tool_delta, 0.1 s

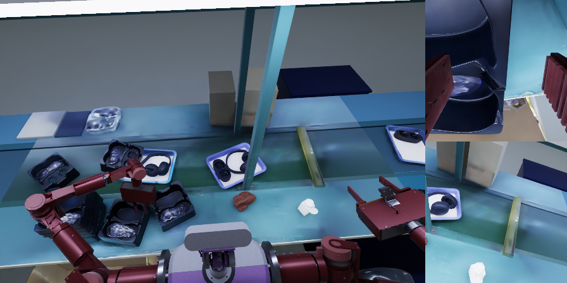R 473 625 342, -10 38 92, 94 -26 21, 92. L -379 1098 471, -5 94 -33, 99 0 -15, 50. Camera 1215, -1 76 65, 100 1 0

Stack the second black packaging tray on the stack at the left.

R500500500500500500500 L503503511500500500494
